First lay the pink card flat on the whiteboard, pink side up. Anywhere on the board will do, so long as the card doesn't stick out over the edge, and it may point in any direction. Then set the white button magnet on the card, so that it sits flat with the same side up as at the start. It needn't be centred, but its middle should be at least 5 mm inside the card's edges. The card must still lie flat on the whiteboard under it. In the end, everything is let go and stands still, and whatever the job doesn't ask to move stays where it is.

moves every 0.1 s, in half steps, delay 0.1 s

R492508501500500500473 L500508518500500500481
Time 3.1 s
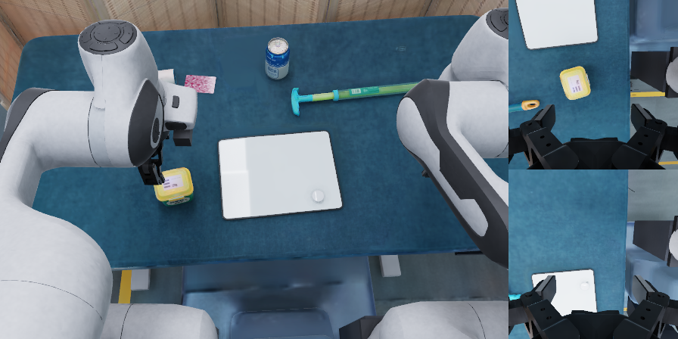C566 R582691342500600497502497400085e583606224 L460693340499600498498498400085e458606224

R484518502502500500473 L502518538502502500481
R474530503502500500476 L504528561502502500484
R471534505500500500485 L503534569500502500494
R471532505500500500495 L503530567
R469534507 L503530567
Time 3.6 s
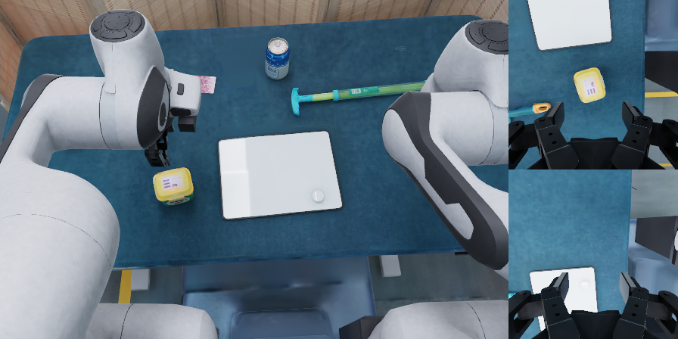C566 R576698343500600498502498400057e583606226 L460700353500600499497499400066e458601237

R467540505 L503530567502502500500
R465544505 L503534567
R477526506 L502522542
R479524506 L502522542
R475530506 L503524551
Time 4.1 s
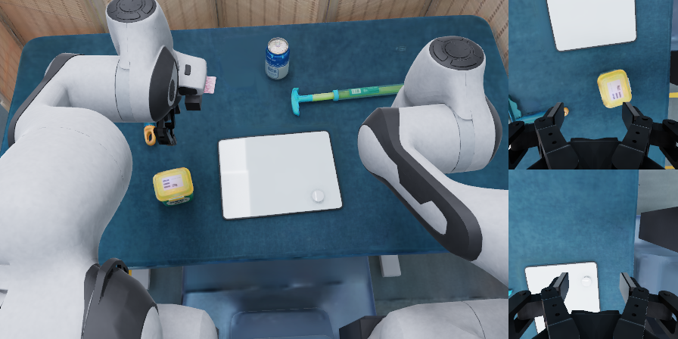C566 R570706344500600498502498400057e583603231 L461706366500600499496499400066e458599256

R465546505502502500500 L505538569502502500500
R476532504 L503530547
R479526504 L502520542
R478530504 L501520546
R467546505 L501538568
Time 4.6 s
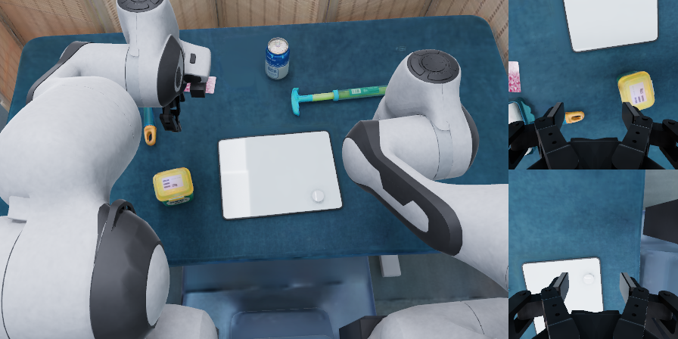C566 R563714345500600499501499400057e582602236 L462713379500600501496501400066e458599269

R478532504 L501534548
R481526504 L502524542
R478530504 L501522546500502500500
R467546505 L504540565
R478534504 L503536547
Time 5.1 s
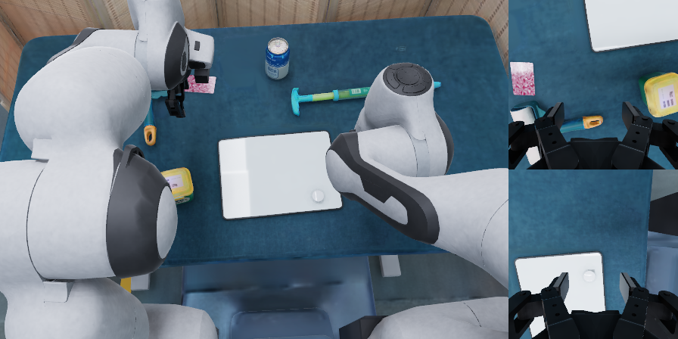C566 R558722345501600499501499400057e581600244 L462720390500600500495500400066e458602283

R483528504 L502526542
R479532504 L501522546
R472548503 L502542564
R479534504 L501536546
R483526504 L502528540500502502500
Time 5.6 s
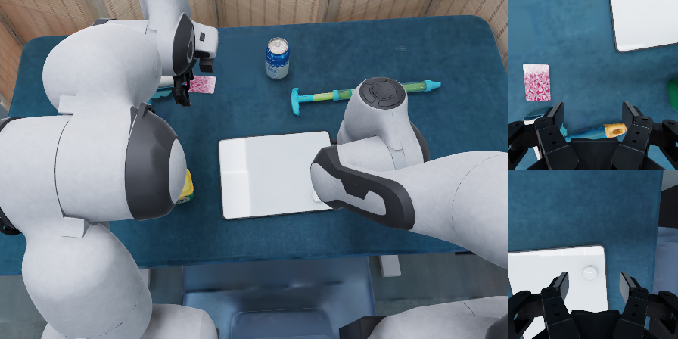C566 R552732346500600499501499400057e578599255 L463730403500600500494500400066e459609298

R481530504 L502524544
R474548503 L504544563
R483534504 L502538544
R487526507 L502530540
R485528505 L502528542502502500500
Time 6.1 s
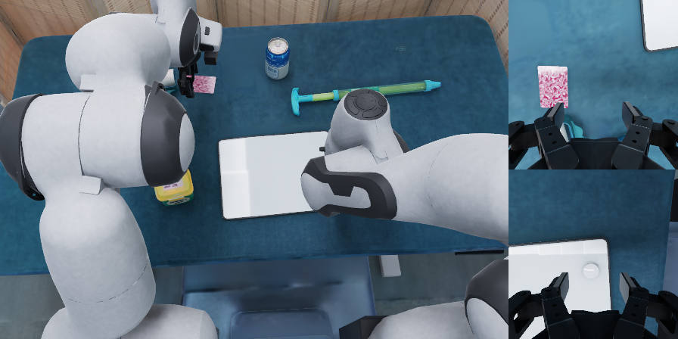C566 R548740347500600499501499400057e576599266 L464738414500600500493500400066e459618310

R479544504 L502548560
R487530505 L502540542
R493522507 L500532538
R492524503 L500530538
R488536501 L501546546498502500500
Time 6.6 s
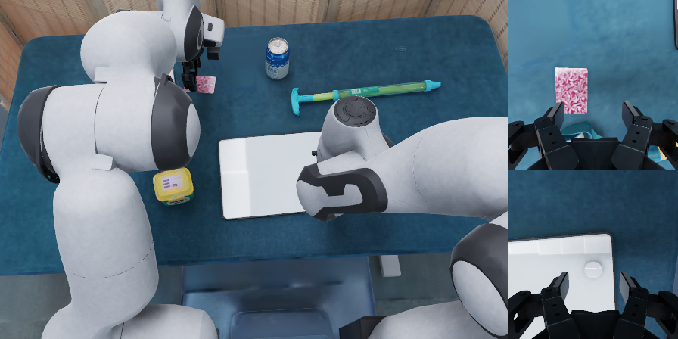C566 R545747347500600499501499400057e575600274 L464746424500600501493501400066e459626319

R490534503 L502550538
R495522506 L501532528
R498518504 L500520520
R498516502 L500522516
R498512504 L501518510
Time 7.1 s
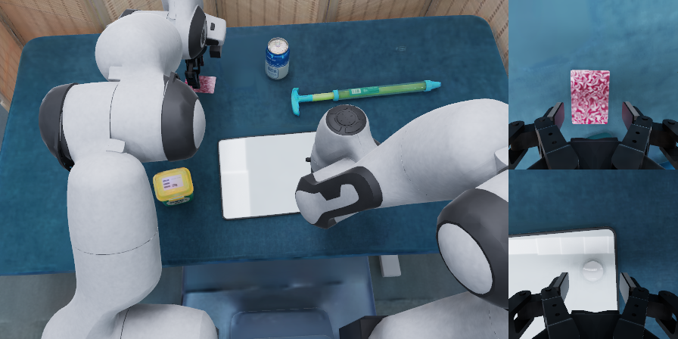C566 R543754347500600499501499400057e574602282 L465756432500600500492500400066e459636327

R498508504 L501514508
R498508502 L499512506
R500512500 L499516506
R500512502 L500518504
R500512502 L499516506
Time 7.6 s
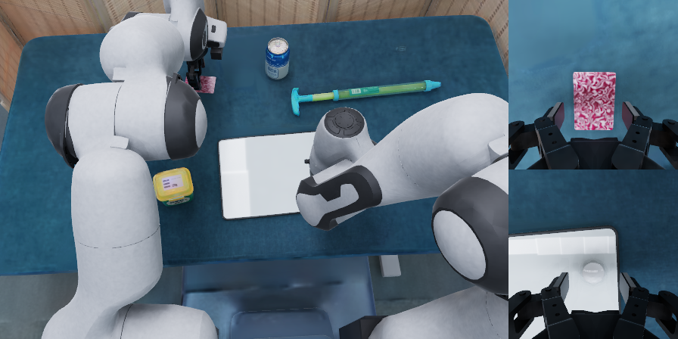C566 R542757348500600499501499400057e573603285 L465759434500600500492500400066e460639328

R500508502 L500512504
L500508504
L500502504
hold
hold
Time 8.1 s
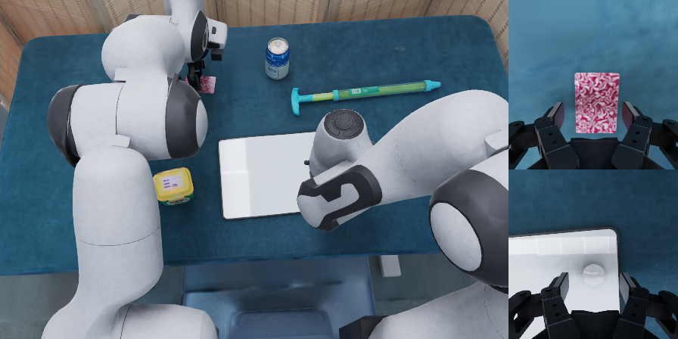C566 R542758348500600499501499400057e573604287 L465760434500600500492500400066e460640329

hold
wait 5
L498506496
L499510492
L499514490
L501508494
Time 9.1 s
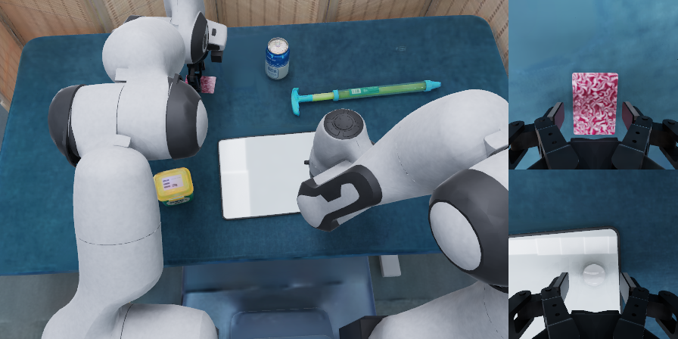C566 R542758348500600499501499400057e573604287 L465762433500600499492499400066e460641329

L500508498
L500512500
L500514500
L500514500
L500510502
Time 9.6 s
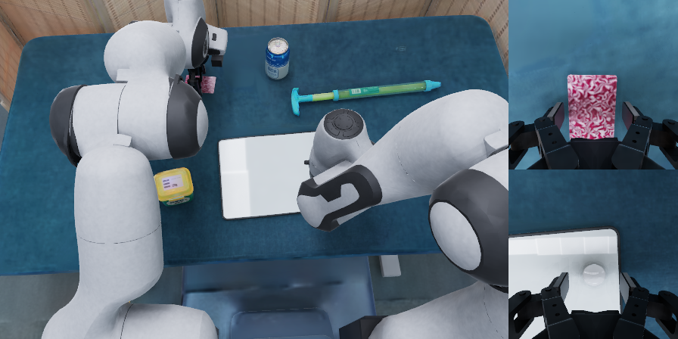C566 R542758348500600499501499400057e573604287 L465765433500600500492500400066e460642330

L500512502
L500514502
L500516500
L500500500
hold
L500498500
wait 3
L500498498500500500464
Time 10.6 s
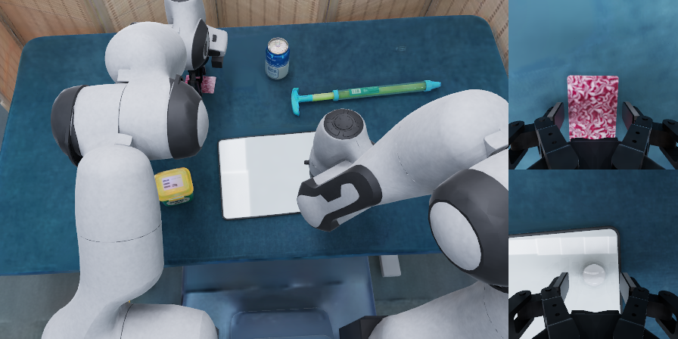C566 R542758348500600499501499400057e573604287 L465766433500600500492500400066e460642330

L500498498500500500464
L500500496500500500467
L500504498498500500477
L500504498498500500479
L500504498498500500479
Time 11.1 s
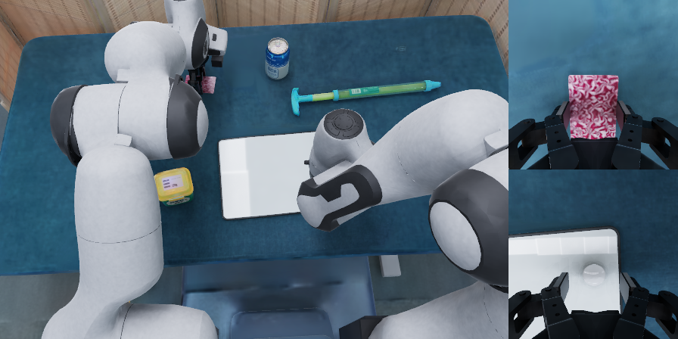C566 R542758348500600499501499400057e573604287 L465765433500600500492500400051e460642330

L500504498500500500479
L500504498
L500504498
L500504498
R498506500 L504486500
R498512502 L506466503
R498514502500500500494 L523446490500496500490
R500512502500500500494 L537440476500492500490
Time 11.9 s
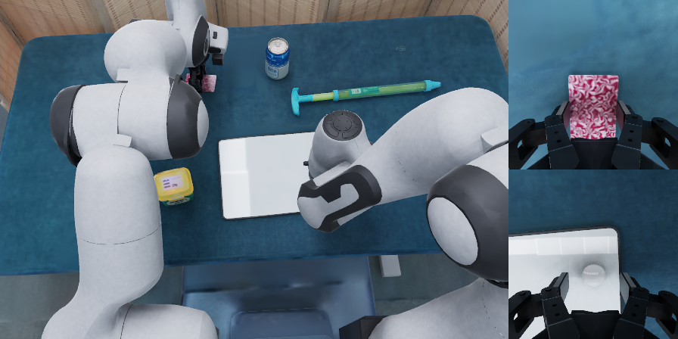C566 R542759348500600499501499400057e573605289 L466761433500600500492500400051e460640329

R502508500500500500495 L539456468498494500490
R500508500500500500490 L534476457500494500490
R500508500500500500490 L529488449500492500490
R500508500500500500490 L535490435502492500490
R500506500500500500468 L537490435502494498490
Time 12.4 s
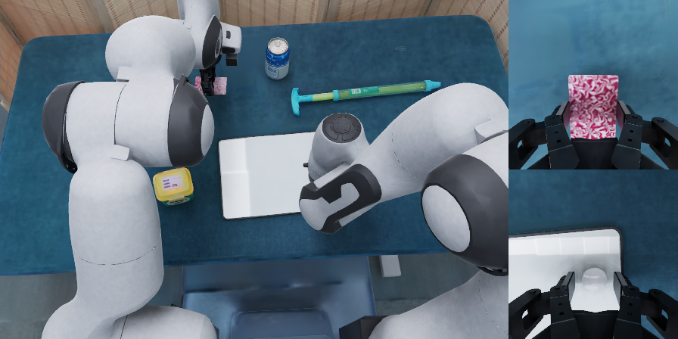C566 R542762348500600499501499400041e573606292 L476754421499600499499499400051e464629321

R500504502500500500470 L532492437502494498490
R500500502500500500473 L528498437500492498490
R500500500500500500482 L532500437500492500490
R500500500500500500484 L536500437500492500490
R500500500500500500484 L532500437502492500490
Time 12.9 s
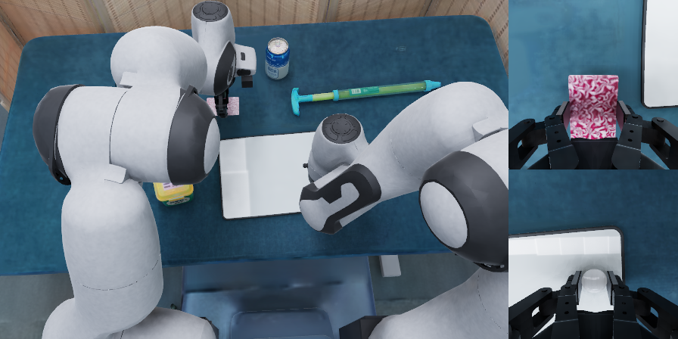C566 R542762348500600499501499400028e573606292 L484754404500600499505499400051e467620312

R500500500500500500484 L530502437502494500490
L530504437502494500490
L532506439502492500490
L532510439502492500490
L530512443502492500490
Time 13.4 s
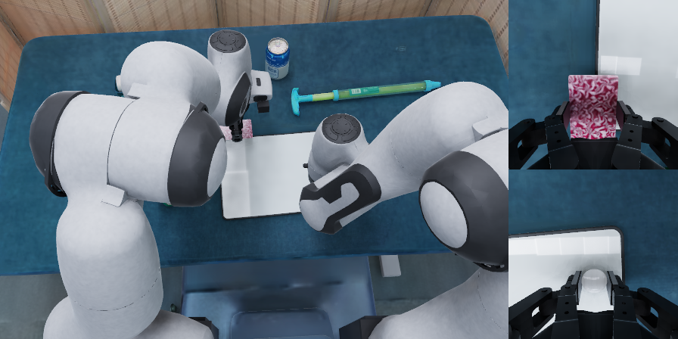C566 R542762348500600499501499400028e573606292 L492756389500600499511499401051e469615306

L527510452502494500490
L522508466502494500490
L517508474500494500490
L512510479
L512508483500496498490
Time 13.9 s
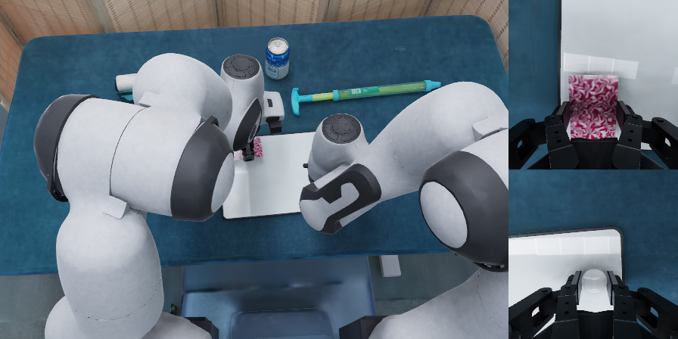C566 R542762348500600499501499400028e573606292 L498760378499600499516499401051e472613302

L509504491
L507504495
L506508497
L509512495
L509512495
